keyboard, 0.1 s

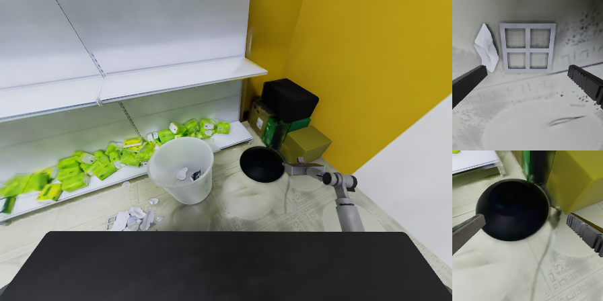R 393 694 508, -1 68 73, 100 -1 2, 92. L -646 934 -112, 0 100 0, 98 0 19, 92. Base. Camera 1023, 0 75 66, 100 0 0

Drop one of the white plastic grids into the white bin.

L> d1 f12 s1 x40
